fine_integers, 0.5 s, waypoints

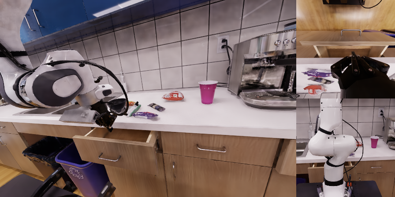R 417 23 -10, 28 0 -96, -4 100 -1, 0. Camera 84 -306 245, 90 32 -30, 30 -95 -13
41666,2268,-969,-568,28573,-18,0

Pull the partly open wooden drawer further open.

43322,2141,-6942,-284,28605,60,0
